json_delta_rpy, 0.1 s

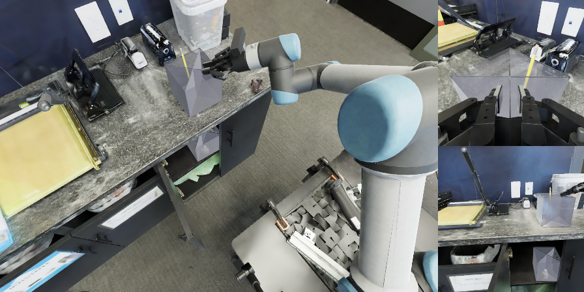R 820 83 549, 64 62 -45, 70 -71 0, 22. Camera 298 384 1147, 37 -25 -89, -56 -83 0

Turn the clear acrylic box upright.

{"arm": {"position": {"x": 1.0, "y": 0.8, "z": -1.9}, "rotation": {"roll": 0.0, "pitch": -0.2, "yaw": -0.4}, "grip": 0.18}}
